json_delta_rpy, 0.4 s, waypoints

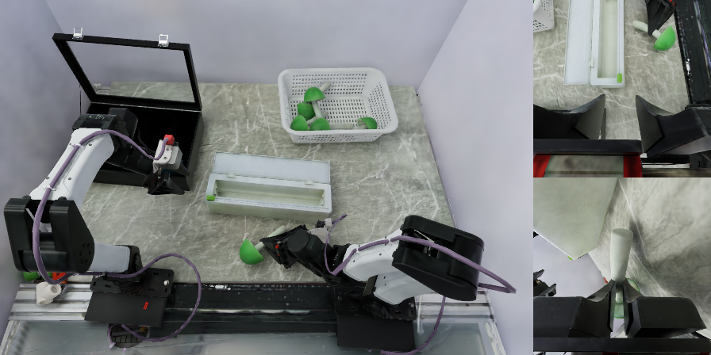R 130 -24 36, 56 57 -61, -53 -32 -78, 9. L 213 193 181, 3 -84 -55, -100 1 -7, 49. Camera -191 -28 939, 50 2 -87, 8 -100 2

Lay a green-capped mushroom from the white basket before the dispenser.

{"right": {"position": {"x": -0.3, "y": 0.1, "z": -0.2}, "grip": 0.47}, "left": {"position": {"x": 4.1, "y": -7.7, "z": 5.2}, "rotation": {"roll": 0.0, "pitch": 0.6, "yaw": 1.3}}}
